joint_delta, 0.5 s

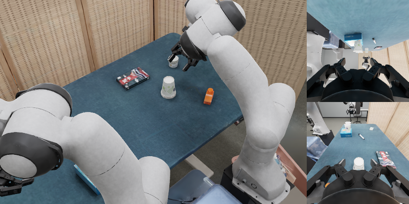R joints 24 47 -61 -105 73 72 161, 536 -313 159, -5 82 -57, 100 6 0, 85. L joints 38 26 12 -111 -40 75 -68, 381 447 192, -2 -93 -38, 100 -3 0, 85. Camera -332 454 1088, 57 -41 -71, -59 -80 -1

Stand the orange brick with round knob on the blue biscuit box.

R515524473503521476496500 L506496507522514488494500
